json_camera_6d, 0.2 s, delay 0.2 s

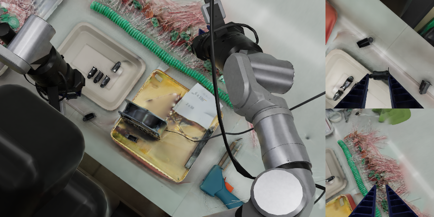R 103 -195 1028, -29 -51 81, 91 -41 8, 20. L -251 -37 1166, 15 40 91, -99 11 12, 36. Camera 1197, 0 -17 -98
{"right": {"position": [0.103, -0.195, 1.028], "rotation": [-0.290, -0.761, -0.580, 0.911, -0.406, 0.077], "gripper": 0.020}, "left": {"position": [-0.251, -0.037, 1.166], "rotation": [0.050, 0.911, -0.409, -0.987, 0.108, 0.119], "gripper": 0.036}}

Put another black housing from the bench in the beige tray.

{"right": {"position": [0.103, -0.195, 1.028], "rotation": [-0.290, -0.762, -0.579, 0.911, -0.405, 0.076], "gripper": 0.019}, "left": {"position": [-0.212, -0.089, 1.177], "rotation": [0.210, 0.771, -0.601, -0.928, 0.351, 0.126], "gripper": 0.030}}
